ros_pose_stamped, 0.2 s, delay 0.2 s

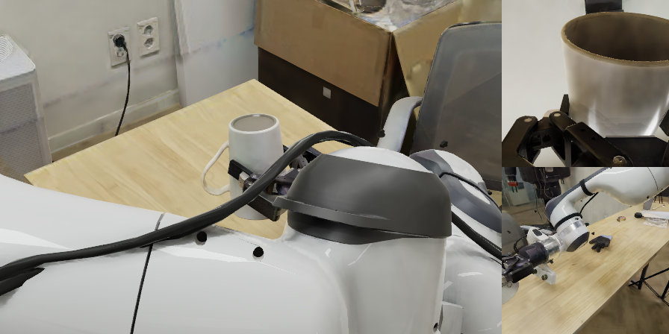R 551 273 182, -17 98 14, -98 -18 10, 76. Camera -7 -395 815, 51 61 -60, 77 -64 0
pose: {position: {x: 0.5509, y: 0.2727, z: 0.1819}, orientation: {x: -0.481, y: 0.449, z: 0.601, w: 0.454}}
gripper: {position: 0.0760}

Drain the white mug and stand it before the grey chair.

pose: {position: {x: 0.5208, y: 0.2644, z: 0.1907}, orientation: {x: -0.454, y: 0.417, z: 0.598, w: 0.513}}
gripper: {position: 0.0363}
